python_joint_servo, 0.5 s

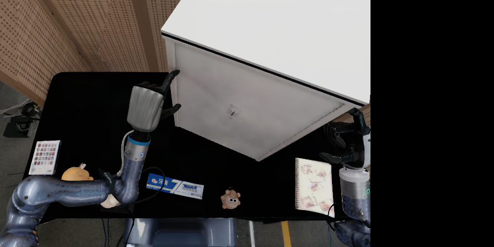R joints 18 -76 13 -62 -91 103 98, 361 -355 469, -6 83 55, 87 -23 43, 92, tips -12 81 134, -17 157 142, -21 85 84, -35 80 71, -51 87 61. L joints -68 -102 -15 -77 64 98 24, 501 -13 423, 65 -67 -37, 50 0 87, 89, tips -18 84 133, -12 158 137, 6 84 83, 22 84 71, 39 90 64. Camera 218 -34 886, 38 -1 -93, 0 -100 1
right.servo_j([0.322, -1.323, 0.229, -1.083, -1.582, 1.793, 1.716])
right.gripper.move(0.092)
right.move_thumb(-0.012, 0.081, 0.134)
right.move_index(-0.017, 0.157, 0.142)
right.move_middle(-0.021, 0.085, 0.084)
right.move_ring(-0.035, 0.080, 0.071)
right.move_little(-0.051, 0.087, 0.061)
left.servo_j([-1.182, -1.782, -0.262, -1.351, 1.118, 1.719, 0.423])
left.gripper.move(0.089)
left.move_thumb(-0.018, 0.084, 0.133)
left.move_index(-0.012, 0.158, 0.137)
left.move_middle(0.006, 0.084, 0.083)
left.move_ring(0.022, 0.084, 0.071)
left.move_little(0.039, 0.090, 0.064)

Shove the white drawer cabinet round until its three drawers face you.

right.servo_j([0.332, -1.331, 0.227, -1.076, -1.595, 1.801, 1.726])
right.gripper.move(0.095)
left.servo_j([-1.177, -1.778, -0.263, -1.337, 1.114, 1.714, 0.412])
left.gripper.move(0.095)
left.move_thumb(-0.017, 0.084, 0.132)
left.move_index(-0.012, 0.157, 0.137)
